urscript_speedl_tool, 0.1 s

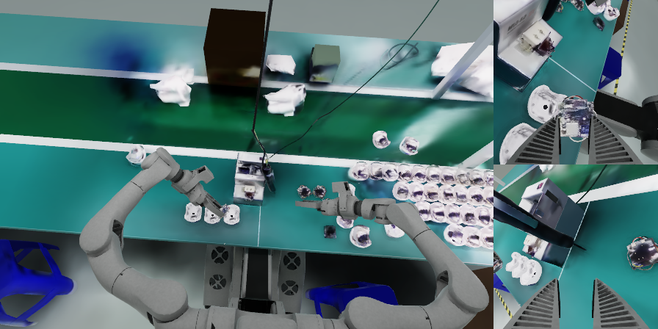R 254 1187 419, -69 65 30, 72 63 30, 47. L -87 1175 380, 60 74 -30, 28 -54 -80, 41. Camera 1306, 2 89 45, 100 -2 0

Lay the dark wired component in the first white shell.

speedl(in_tool([0.112, 0.061, -0.002, -0.48, -0.06, -0.37]), a=5) # right
rq_move(152) # right
speedl(in_tool([-0.082, -0.052, -0.037, 0.33, -0.44, 0.41]), a=5) # left
rq_move(183) # left
